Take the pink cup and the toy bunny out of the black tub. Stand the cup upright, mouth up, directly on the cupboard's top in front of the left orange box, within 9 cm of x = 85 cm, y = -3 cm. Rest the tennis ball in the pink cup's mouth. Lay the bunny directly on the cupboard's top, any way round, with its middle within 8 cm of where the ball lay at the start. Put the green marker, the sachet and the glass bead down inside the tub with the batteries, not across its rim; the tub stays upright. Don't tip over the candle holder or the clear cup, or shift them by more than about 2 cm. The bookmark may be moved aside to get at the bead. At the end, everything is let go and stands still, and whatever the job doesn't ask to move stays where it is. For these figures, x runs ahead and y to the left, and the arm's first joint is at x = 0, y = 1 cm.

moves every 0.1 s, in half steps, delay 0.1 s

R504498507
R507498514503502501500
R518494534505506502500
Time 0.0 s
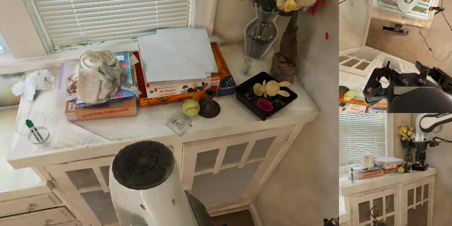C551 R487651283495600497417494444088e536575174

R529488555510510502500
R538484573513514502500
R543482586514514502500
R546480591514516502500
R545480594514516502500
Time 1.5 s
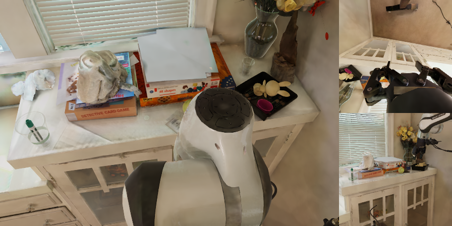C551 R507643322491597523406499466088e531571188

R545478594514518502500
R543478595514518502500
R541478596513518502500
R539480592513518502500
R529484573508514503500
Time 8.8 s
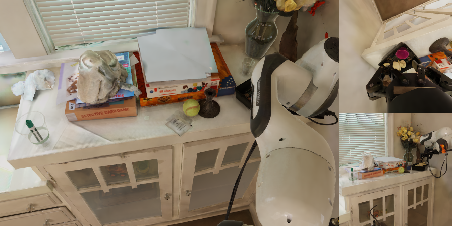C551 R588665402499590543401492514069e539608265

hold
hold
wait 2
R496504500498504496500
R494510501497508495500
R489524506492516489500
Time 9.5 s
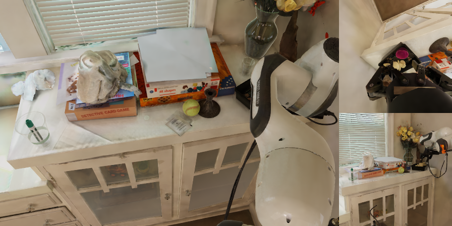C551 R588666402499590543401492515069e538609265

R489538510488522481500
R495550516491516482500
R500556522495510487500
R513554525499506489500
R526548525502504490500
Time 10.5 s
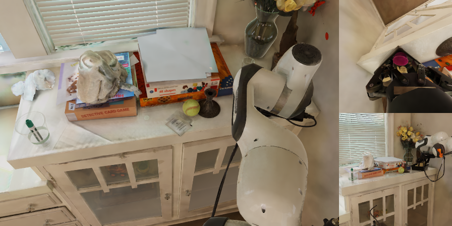C551 R584677405506593537403497524070e536615269

R498500496
R498500496
R498500496
R498500496
R498500496
R498500496
R498500496
R498500496
R498500496
R498494496500500500468
R498486496500500500468
R495482496500508504487
R495478498499516507500
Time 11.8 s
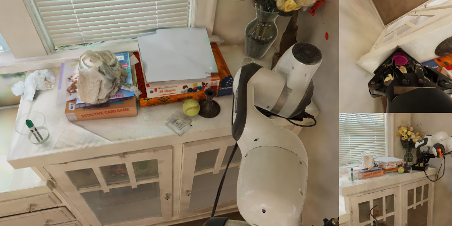C551 R584676405506593537403496524052e536615269

R491476500501522511493
R490478503502526512488
R491484505504526512478
R491488505504524512487
R491490505503520510484
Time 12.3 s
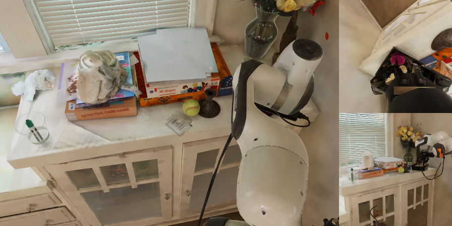C551 R582674405504593536408490537037e536615269

R490490503502516508491
R493490504503512505493
R493492504502510504500
R496492502503506501500
R497492504
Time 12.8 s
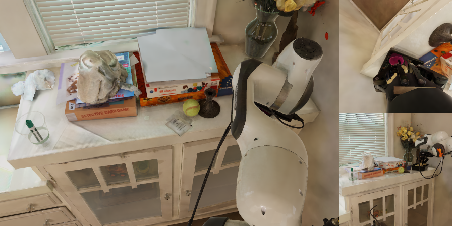C551 R581674405503593536412485545023e536615269

R500498504
R501504506
R503514510
R503524514
R504532516
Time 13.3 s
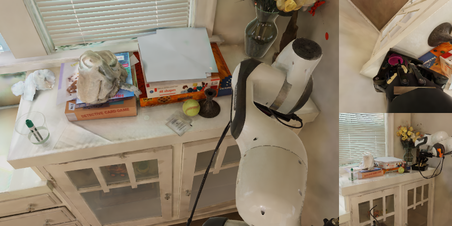C551 R580674405502593536412485546023e535615269

R506534520
R505530522
R505528522
R505526522
R507520521
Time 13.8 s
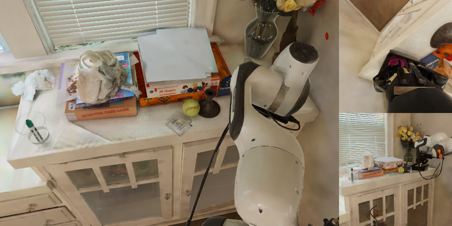C551 R580679406502594535413485546023e536617270

R507512521
R508506520505500497500
R508504520505500497500
R508504519505500497500
R508504516505502497477
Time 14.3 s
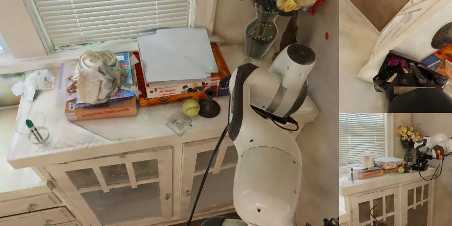C551 R579680406502594535412485546023e536619271

R509502513504502498477
R506500508504500498480
R505498504502500499489
R503498501502500499493
R500498500500500500493
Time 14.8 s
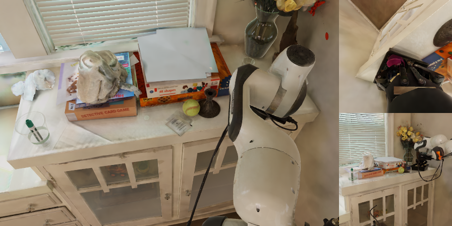C551 R581681408503593537413485546007e536621272

R499500498500500500493
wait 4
R500494496
R499486494
R498466488
R495444482
R492424477
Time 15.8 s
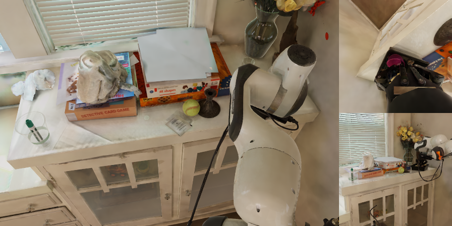C551 R581679409504593537413485546006e537620271

R490414469
R488422464
R488436459492498502493
R488456461492500502493
R489474463489500501493
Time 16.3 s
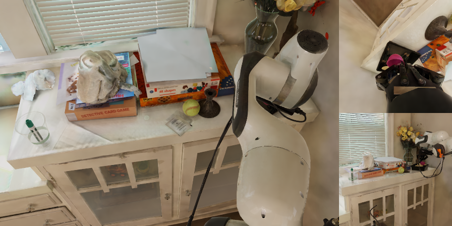C551 R581665408504591541413484546006e536615269

R490488467489500501493
R490496469489500501493
R491498471491500500493
R492498472491500500494
R492498472491500500493
R492498472491500500494
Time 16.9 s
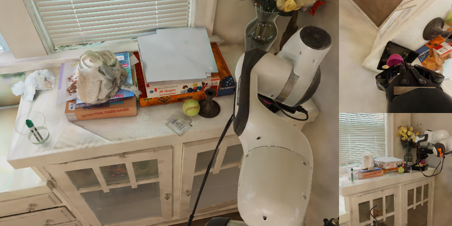C551 R581664407504592540413483546006e536614268

R493496474491500500494
R494496480
R496496488
R498500496
hold
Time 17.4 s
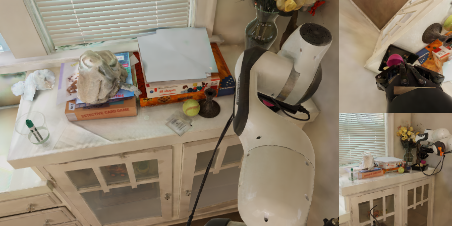C551 R580663403504593536412485546006e535612267

R501504502
R500504504
R500500504
R500500504
R500500504
R500500504
R500500504
R502500504
R493498504
R485498501
R462496497502496499494
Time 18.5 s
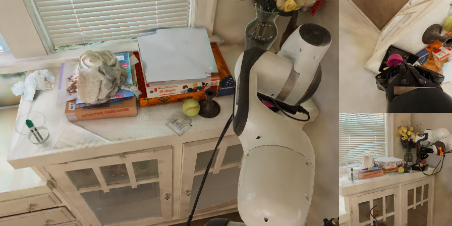C551 R580663403503593536413486546006e535611267

R442494492503494501494
R423490486503492501494
R413488480501492502494
R408488476501490502494
R409490473501492502494
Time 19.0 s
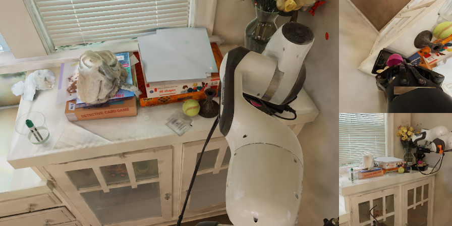C551 R567662403502594535410486542006e529607265

R411494472503492501494
R411496472503492501494
R412498474503492501494
R412498474501492502494
R413498476501492502494
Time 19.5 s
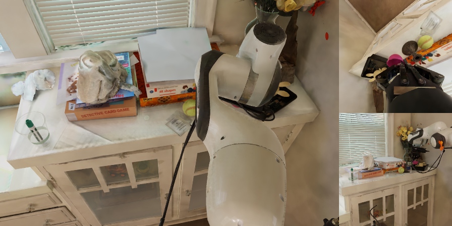C551 R550661400500594535408486537006e522599260

R412496478504492503494
R413498480504492503494
R413498480504492503494
R413500480503490501494
R412500483503490501494
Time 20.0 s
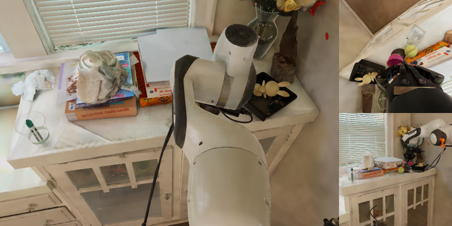C551 R532662397497594534406486531006e517595256

R413500485503492501494
R413500485504492503494
R414502487504492503494
R415502488504492503494
R415504488503492501494
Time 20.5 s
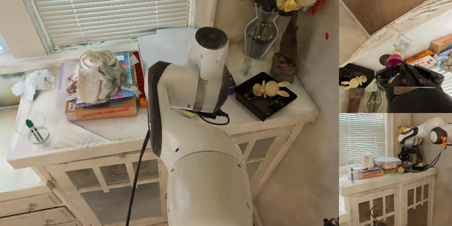C551 R514662395494594533404485525006e512593254

R414504491503492501494
R414504491504492500494
R413504494504492500494
R415504493504492503494
R415504493504492503494
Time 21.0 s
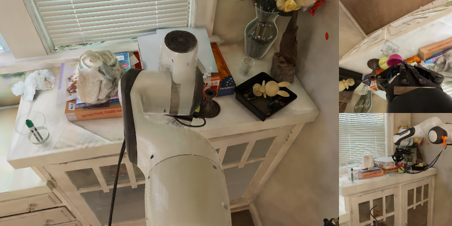C551 R496664393492595532403486519006e508593252

R417506496504492503494
R416506499504492500494
R414508500504492500494
R413510503504494500494
R413512507504494500494
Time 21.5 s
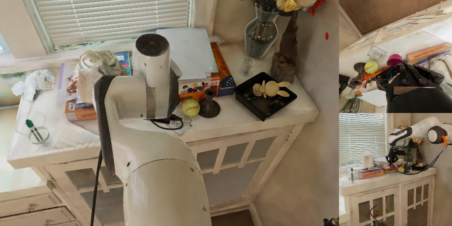C551 R479665390489595531402485513006e504593251

R413512512504492500494
R414512516504492500494
R411512520504492500494
R411512520504492500494
R410512518503492501494
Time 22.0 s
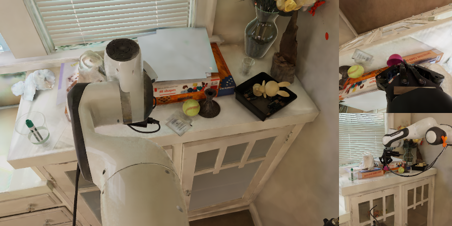C551 R461666387487595530402484508006e499595252

R409512516503492501494
R409512516502492499494
R410512513500492500494
R409512512499492498494
R413514512499492498494
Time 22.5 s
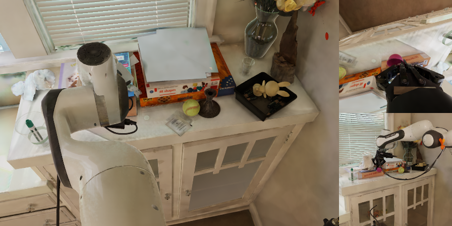C551 R444668387484594530401483501006e494600254

R416518512499494498494
R428528513500494500494
R439538514
R463532515
R474534516
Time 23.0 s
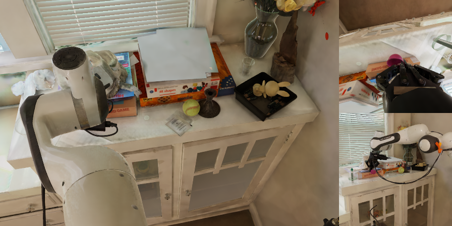C551 R430672386483594528401483497006e489606257

R483534516
R485530515
R488528515
R488526515
R489524517
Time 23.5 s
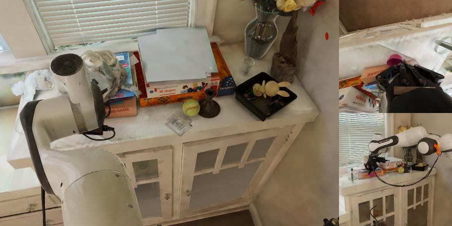C551 R428677386484595527401484497006e487609258

R490520519
R490520516
R490520516
R492518515
R492518515
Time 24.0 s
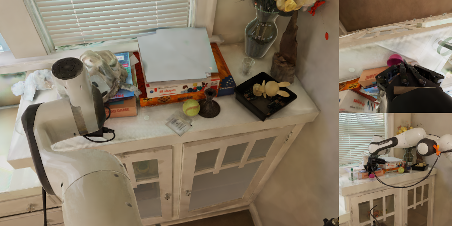C551 R427680386484595527401484497006e487611259

R494516514
R493512513
R493512513
R495512512
R495512512
R495512512504498503517
R496512509503498501517
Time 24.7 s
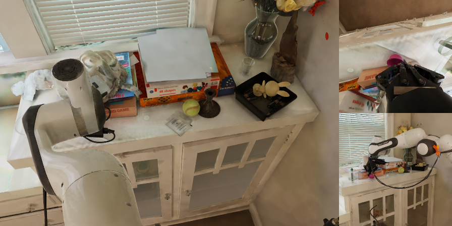C551 R427681387484595528401484497006e487611259

R497512506501498502516
R498506505501498502507
R499498503
R500492500
R500490500
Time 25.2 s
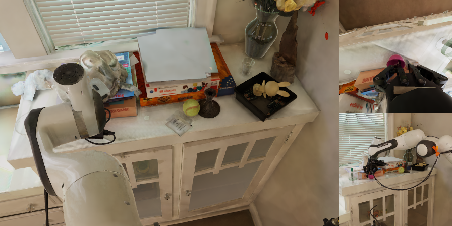C551 R426684388484594529401484497023e486613260

R499490498
R499492498
R498492496
R500496496
R500496496
